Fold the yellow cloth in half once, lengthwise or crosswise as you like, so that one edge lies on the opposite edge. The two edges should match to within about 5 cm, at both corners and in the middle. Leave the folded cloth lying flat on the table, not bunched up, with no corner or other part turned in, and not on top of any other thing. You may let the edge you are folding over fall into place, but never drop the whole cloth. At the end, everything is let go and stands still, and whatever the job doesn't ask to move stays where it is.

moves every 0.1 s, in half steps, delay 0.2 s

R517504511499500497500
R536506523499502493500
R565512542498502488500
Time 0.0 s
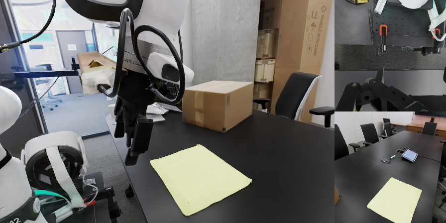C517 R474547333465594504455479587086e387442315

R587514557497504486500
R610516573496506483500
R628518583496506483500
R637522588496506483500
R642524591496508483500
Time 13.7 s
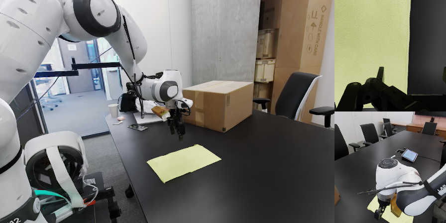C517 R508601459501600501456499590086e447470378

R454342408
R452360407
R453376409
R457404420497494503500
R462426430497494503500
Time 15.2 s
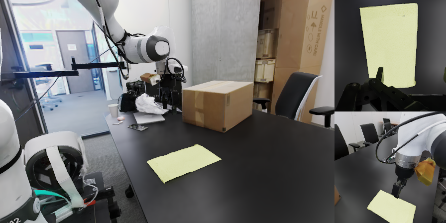C517 R500562440500600500456500590087e431447355

R497500503
R498502504
R500504504
R500504504
R502502505
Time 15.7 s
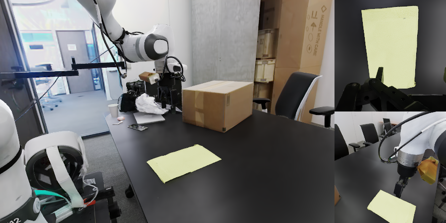C517 R499561439500600500456500590087e430446353

R502502505
R502502505
R502502505
R503502503
R503502503
R503502503
R503502503
R503502503
R503502503
R503502503
R505500504
R503500503
R503500503
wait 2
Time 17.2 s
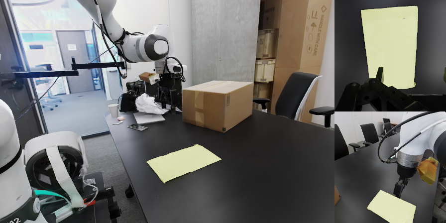C517 R499561439499600500456500590087e430447354

hold
hold
hold
hold
hold
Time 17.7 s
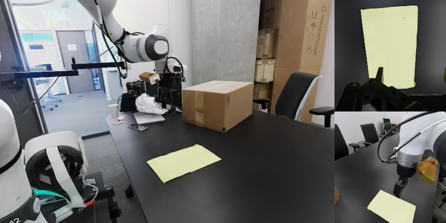C517 R499561439499600500456500590087e430447354

done
